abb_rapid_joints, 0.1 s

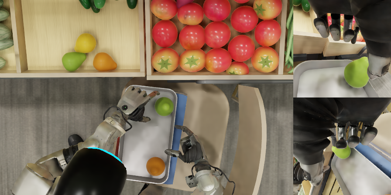R joints -9 -22 -13 -13 -9 11 50, 161 -117 333, -25 93 -28, -81 -4 58, 68, tips -16 -67 142, -15 -155 136, 5 -90 98, 16 -92 90, 31 -98 80. L joints -26 12 -36 -8 61 32 -5, 226 -13 296, 1 -50 -86, 100 4 -1, 68, tips -24 66 139, -23 152 133, -3 95 93, 11 99 86, 25 101 78. Camera 359 -71 1457, -10 7 -99, 39 -92 -10
T_ROB_R: MoveAbsJ [-9.0,-21.9,-12.9,-12.6,-9.3,10.8,50.1], vmax, fine, tool0;
T_ROB_R: g_MoveTo 68.4;
T_ROB_R: Set_thumb [-15.7,-67.2,142.3];
T_ROB_R: Set_index [-15.4,-155.3,136.3];
T_ROB_R: Set_middle [4.6,-90.3,98.5];
T_ROB_R: Set_ring [16.3,-92.4,90.3];
T_ROB_R: Set_little [31.3,-97.8,80.3];
T_ROB_L: MoveAbsJ [-26.3,12.4,-35.5,-7.9,61.0,32.0,-5.3], vmax, fine, tool0;
T_ROB_L: g_MoveTo 67.6;
T_ROB_L: Set_thumb [-23.9,65.7,139.2];
T_ROB_L: Set_index [-23.0,151.6,133.0];
T_ROB_L: Set_middle [-3.0,95.3,92.9];
T_ROB_L: Set_ring [11.0,99.4,86.3];
T_ROB_L: Set_little [25.4,101.1,78.0];

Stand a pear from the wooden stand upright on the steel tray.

T_ROB_R: MoveAbsJ [-9.5,-21.0,-11.9,-13.2,-9.9,11.3,49.4], vmax, fine, tool0;
T_ROB_R: g_MoveTo 66.4;
T_ROB_R: Set_thumb [-15.4,-67.8,142.4];
T_ROB_R: Set_index [-15.3,-155.1,136.3];
T_ROB_R: Set_middle [4.6,-90.3,98.4];
T_ROB_L: MoveAbsJ [-24.3,14.6,-34.9,-13.3,63.0,34.5,-8.5], vmax, fine, tool0;
T_ROB_L: g_MoveTo 71.6;
T_ROB_L: Set_thumb [-23.8,65.9,139.2];
T_ROB_L: Set_index [-22.9,151.5,133.0];
